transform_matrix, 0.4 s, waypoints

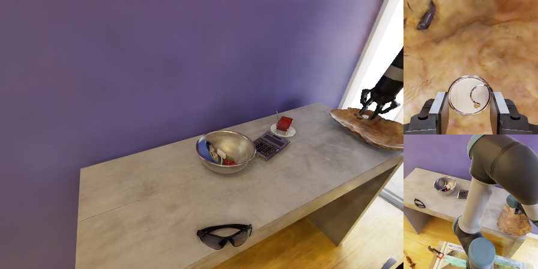R 428 -175 88, 14 6 -99, -99 9 -13, 27. Camera 138 768 477, 73 -40 -56, -49 -87 -1
matrix: -0.078 -0.987 0.138 0.428 -0.994 0.088 0.063 -0.175 -0.075 -0.132 -0.988 0.088; gripper: 0.027

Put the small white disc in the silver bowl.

matrix: -0.077 -0.987 0.140 0.436 -0.995 0.086 0.060 -0.147 -0.071 -0.134 -0.988 0.124; gripper: 0.022
